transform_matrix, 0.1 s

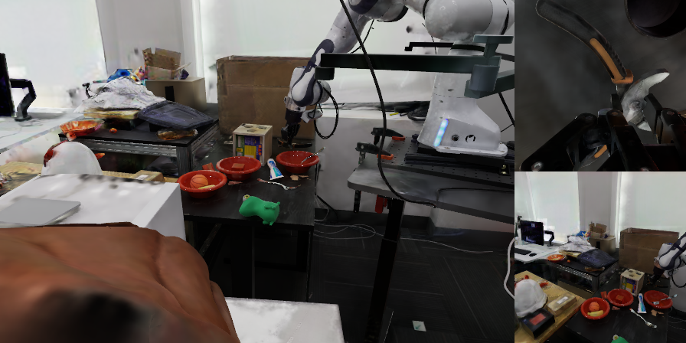R 611 -267 53, 16 1 -99, 10 100 3, 27. Camera 5 1104 558, 45 -80 -39, -87 -49 0
matrix: -0.983 0.096 0.155 0.611 0.099 0.995 0.010 -0.267 -0.153 0.025 -0.988 0.053; gripper: 0.027

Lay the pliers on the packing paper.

matrix: -0.981 0.088 0.171 0.616 0.086 0.996 -0.017 -0.267 -0.172 -0.002 -0.985 0.047; gripper: 0.000
